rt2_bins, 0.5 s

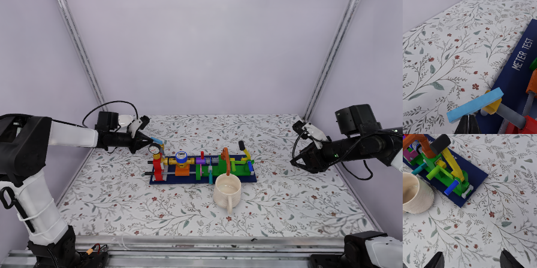R 249 -290 206, 50 45 -74, 66 -75 -1, 54. L 431 242 116, 50 -71 -50, -82 -57 -1, 0. Camera -173 6 660, 77 2 -64, 1 -100 -2

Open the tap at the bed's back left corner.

0 128 128 128 128 128 128 100 144 117 128 127 128 105 255
